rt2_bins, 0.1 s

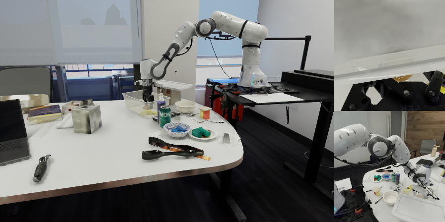R 674 -171 12, -3 1 -100, -29 96 2, 88. Camera 854 1323 476, -20 -93 -31, -98 21 0

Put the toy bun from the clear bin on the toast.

0 128 128 128 128 129 128 0
